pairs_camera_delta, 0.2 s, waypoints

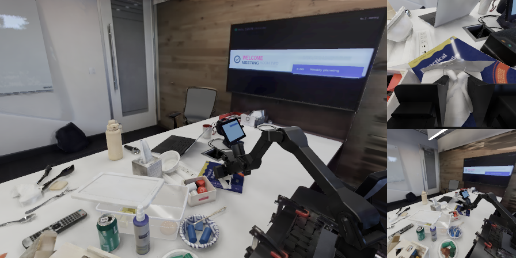R 162 229 1044, -38 33 86, 89 -12 44, 18. Camera 642, 3 -94 -34

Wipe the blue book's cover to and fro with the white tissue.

position x=+5 y=-7 z=+13 rotation rx=-0.2 ry=-0.1 rz=-0.2 grip=-18
